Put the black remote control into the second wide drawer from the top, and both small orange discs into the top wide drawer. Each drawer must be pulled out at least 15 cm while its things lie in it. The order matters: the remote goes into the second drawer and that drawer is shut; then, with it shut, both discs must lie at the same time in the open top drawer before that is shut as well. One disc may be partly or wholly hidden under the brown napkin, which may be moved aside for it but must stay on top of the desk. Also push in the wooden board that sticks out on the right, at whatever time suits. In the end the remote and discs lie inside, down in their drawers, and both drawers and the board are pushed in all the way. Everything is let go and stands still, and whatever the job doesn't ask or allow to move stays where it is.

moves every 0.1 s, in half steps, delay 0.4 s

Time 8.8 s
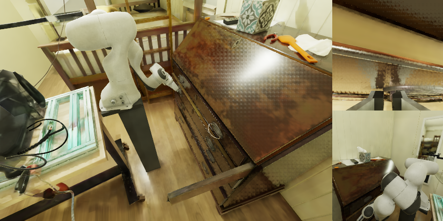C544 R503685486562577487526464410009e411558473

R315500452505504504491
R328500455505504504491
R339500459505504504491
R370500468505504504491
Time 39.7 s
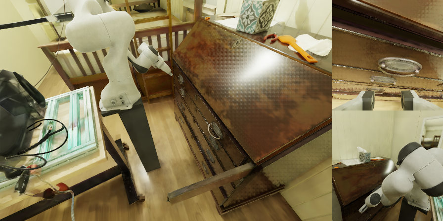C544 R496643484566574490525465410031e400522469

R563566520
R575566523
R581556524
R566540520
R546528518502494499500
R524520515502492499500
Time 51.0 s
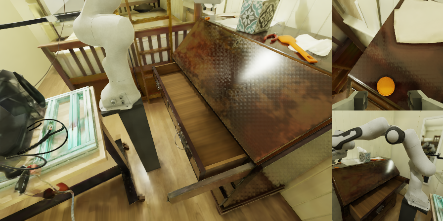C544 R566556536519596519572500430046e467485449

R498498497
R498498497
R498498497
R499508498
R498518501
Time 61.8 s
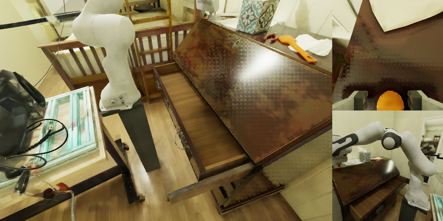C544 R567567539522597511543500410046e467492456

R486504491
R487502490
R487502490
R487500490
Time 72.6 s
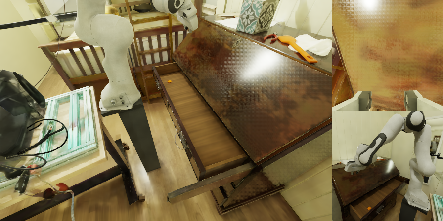C544 R534570508524593528544515411038e454464424

R681454599495486474500
R688472606495486471500
R681498606495486471500
R676516605495488471500e611632596
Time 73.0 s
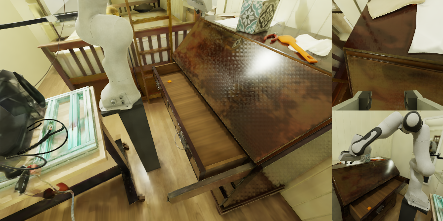C544 R558551518534588533551512415038e460468429

R640528595497490477500e598622579
R607532582498490481500
R570526562499492488500
R541514547500494493500
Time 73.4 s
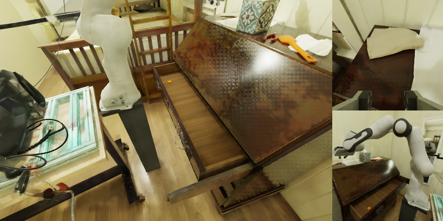C544 R581547528545583534555504417038e471478438

R522506536499494496500
R512502529499494496500
R508504524499494498500
R509506521
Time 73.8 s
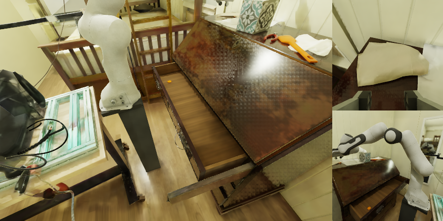C544 R591551533549581534556501417038e478487444

R506508518
R506508511
R504504505
hold
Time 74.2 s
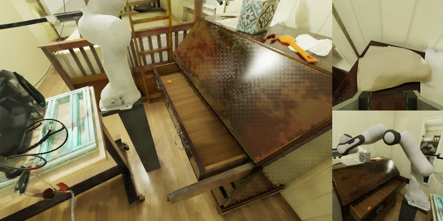C544 R592550536549580535558500418038e479490445

hold
R497496500
R496498498
R496500498
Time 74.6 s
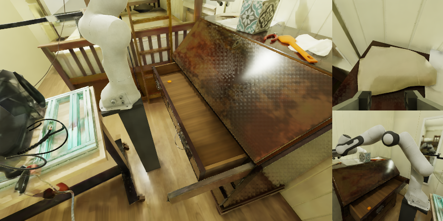C544 R593551537549580535559499419038e480491446

R496500498
R496500498
R496500498
R496500498
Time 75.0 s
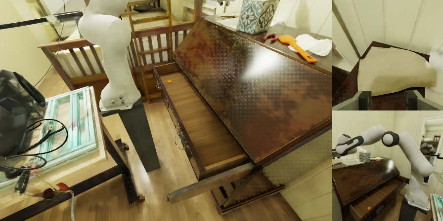C544 R593551537549580535559499419038e481493446

R496500498
R501506504502500499500
R507514512504500495500
R520532530509500488500
R536550548514502482500
R547564562517502477500
R554570572519502475500
R546568560517502479500
R538558547513504485500
R529538531512504489500
R523518520508504491500
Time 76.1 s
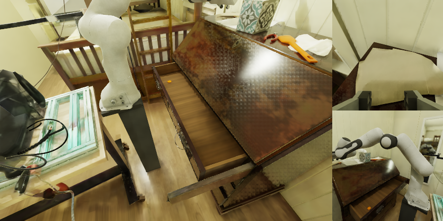C544 R597560543555574539560499420038e484500450

R515512513506504495500
R511512512506504495500
R506512508505504496500
R499512506505504496500
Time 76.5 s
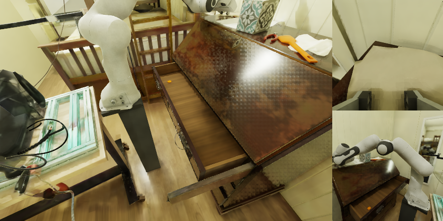C544 R599565547557571542560499420038e486508453

R484512499504508499500
R468512494504510499500
R445512484501516502500
R422512477499522506500
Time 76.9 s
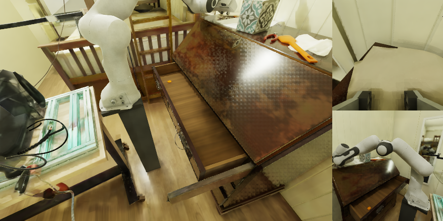C544 R600565547558570542560499420038e486509453

R403512465497526510500
R393512458497530512500
R394514453498530514500
R397514447498530514500
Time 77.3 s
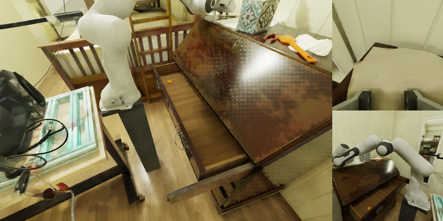C544 R597565547560570539556498417038e482506455

R417514450497524512500
R433514455498520511500
R455506464499514508500
R470500470499512506500
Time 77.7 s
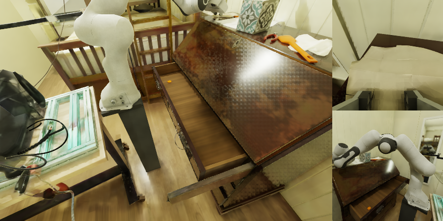C544 R584565544561572531547499411038e472498458

R485478477499506506500
R494458479499500506500
R516442475498488507500
R534430472496478511500
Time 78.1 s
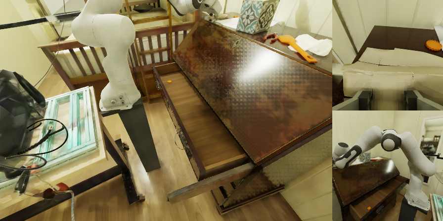C544 R578566541561575527541499409038e465493458

R556436468496468511505
R571444468496462508505
R580462469499456506505
R581478474500454503500
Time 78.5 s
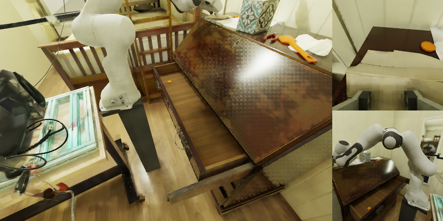C544 R579561539557577528545499411038e468490454

R586490477500452503500
R591494478500452503500
R595498483501452502500
R599502485503452500500
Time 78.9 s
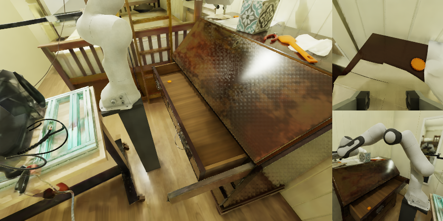C544 R591554531546580538564499423042e479488443

R585504493503462500500
R571506501504472499500
R547508512504482499500
R527508519504490499500
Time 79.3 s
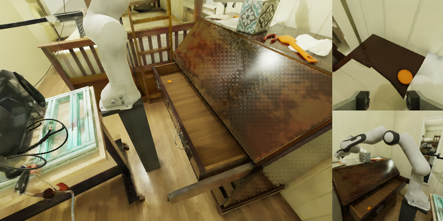C544 R603552525534582546581499441042e489493437

R516506521503496498500
R511504517
R508504511
R507504510
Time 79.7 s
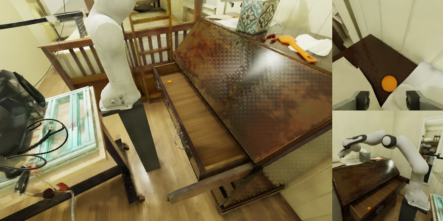C544 R608553524529582549586500449042e495498435

R506504508
R505504506
R504502505
hold
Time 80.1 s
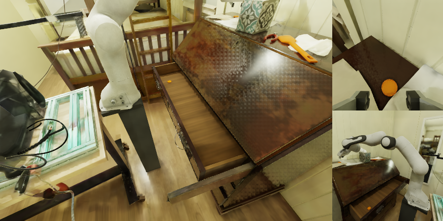C544 R609553525530582550586499449042e496500435

hold
hold
R499500496
hold
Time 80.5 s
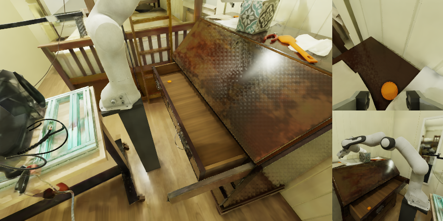C544 R610553526530581550586500449042e496502436

hold
hold
hold
hold
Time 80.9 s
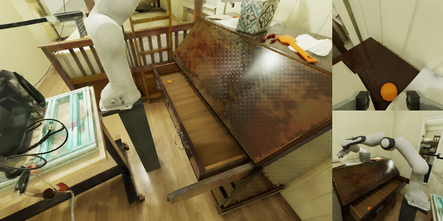C544 R610553526530581550586499449042e497502436

hold
R498506501501494502500
R500510503503490500500
R505524506506478498500
R510538510510468497500
R515550513513460498500
R524554515513460498500
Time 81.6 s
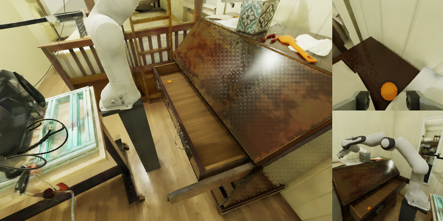C544 R609554527529581551588499452042e497503436

R526552518513470498500
R527548519510482497500
R523534520510490497500
R518520517509496498500
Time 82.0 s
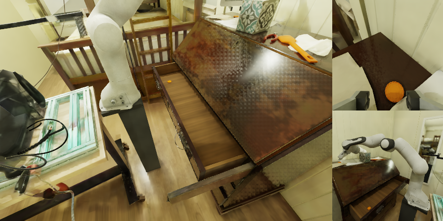C544 R609561528519580557595500469042e500508435

R516508511507498500500
R512506506
R511504504
R510504503
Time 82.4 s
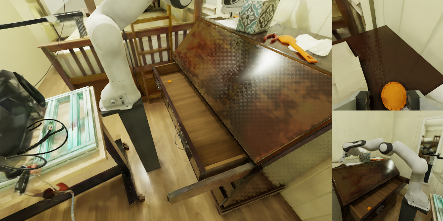C544 R611566530516578560597500475042e503515436

R510504503
R508504501
R508504501
R506504498
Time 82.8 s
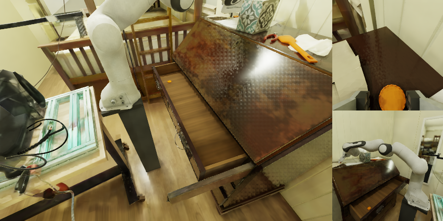C544 R611566530515578561597500476042e503517436

R505504496
R502504496
R502504496
R500504497
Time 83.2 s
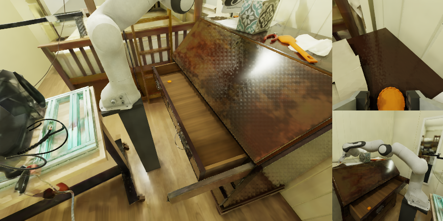C544 R612567531516577562597500475042e504519436

R499502496
R499502496
R499502496
R499502496
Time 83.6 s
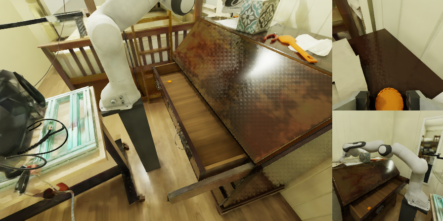C544 R612567531515576563597501475043e504520436

R500502497
R500502497
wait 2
R498502497498500501518
R494500495498500501518
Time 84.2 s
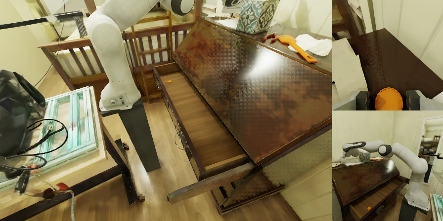C544 R612567531516576563597500476043e504520436

R486500495498500501517
R478500497498500501507
R476498495498500501509
R474498495500500500505
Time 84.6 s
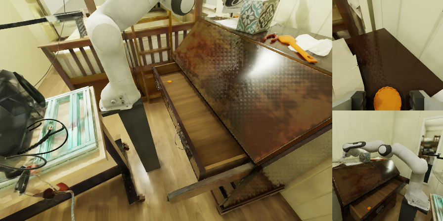C544 R613567530516577562597500475062e504519436

R476498498
R479498499
R481490502
R484482502
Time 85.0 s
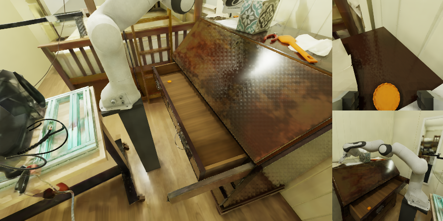C544 R612567529516577562597500475070e504517435

R493474508502500499481
R501468512502500499481
R504472515502500499483
R507478515
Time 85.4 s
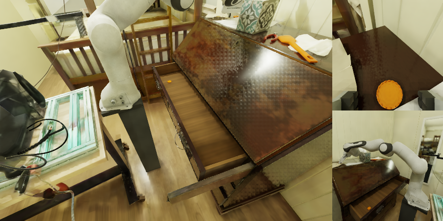C544 R611566529516577561597500475065e504516434

R508482517
R505486516503502500505
R503486518
R503484518
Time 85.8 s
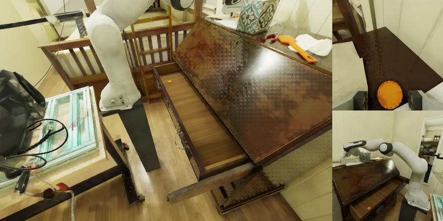C544 R611565529515578561597500476040e504516434

R502482519
R502480519
R501484517
R501488512
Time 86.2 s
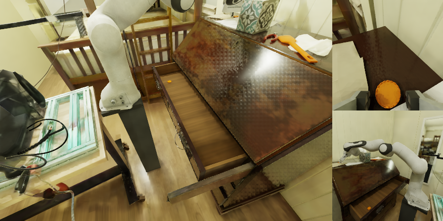C544 R612566529514578561597500477042e504517435

R501496504
hold
R502502496
hold
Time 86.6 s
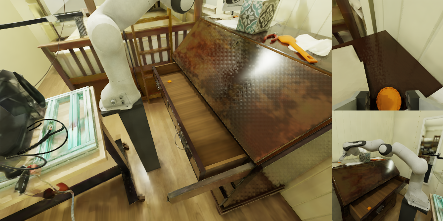C544 R612563531516577562597500476042e504518436

hold
hold
hold
hold
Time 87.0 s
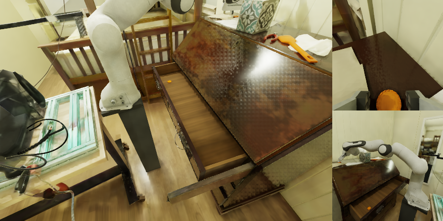C544 R612564531516577561597500475042e503519436

hold
hold
hold
hold
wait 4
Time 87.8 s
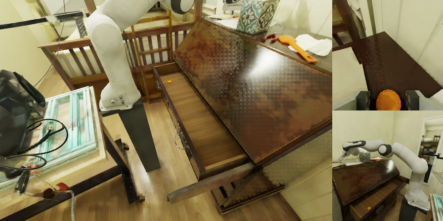C544 R612564531516577562597500475042e504519436

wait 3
R497502500
R497506500
R496512501
R496520501
R494522499
R497522500
R499516498
R500512500
R500508500502500496520
R497508500502500496520
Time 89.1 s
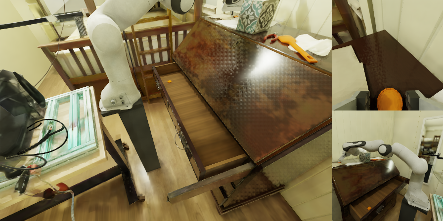C544 R612565531515577561597501475042e504519436

R494506495502500496516
R488506491500500497505
R483504488499498498510
R479504486499498498507
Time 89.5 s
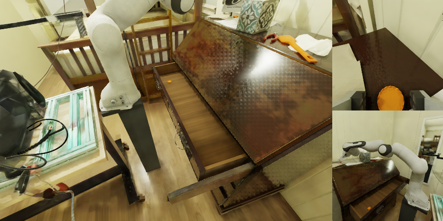C544 R612566531515577562597501475063e504518436

R480504487499498498507
R483504488
R486504491
R490504493
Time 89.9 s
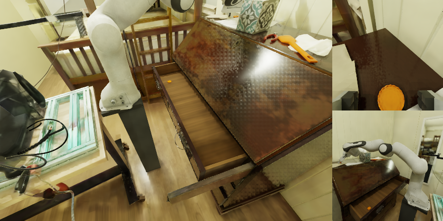C544 R611566530515576563597501475073e503516435

R492498496
R495492496
R495480496
R496470495
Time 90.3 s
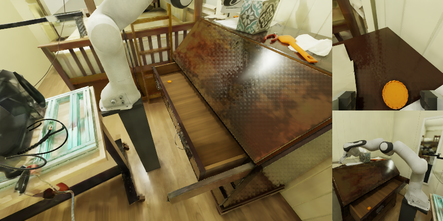C544 R609566529515577563597501476075e503513434

R496468495
R496470495
R494482495
R494492495
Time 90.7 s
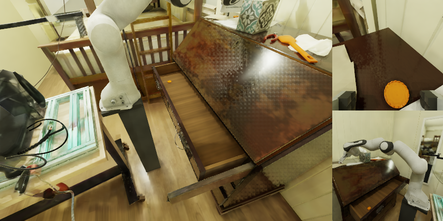C544 R609564529515576563597501476075e503512433

R494498495
R494500495
R494500495
R494500495
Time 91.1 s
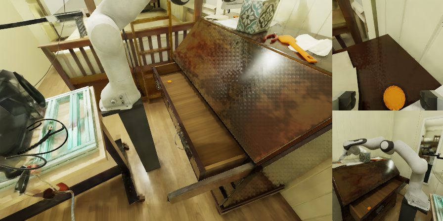C544 R610561529516576563597499476075e502510433

R495500494
R496498495
R498498497
hold
hold
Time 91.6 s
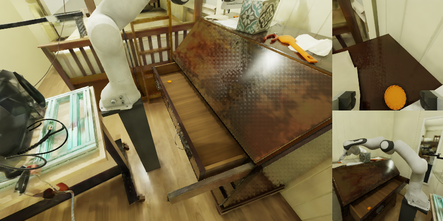C544 R609561529516576563597500476075e502510433

hold
hold
hold
hold
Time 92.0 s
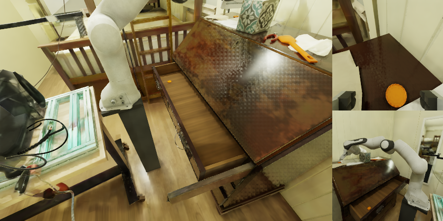C544 R609560529515577563597500476075e502509433

hold
R505504504499502498493
R509506506499502498493
R516508511499500498480
R523512517499500498490
R526514521499500498485
R528514524
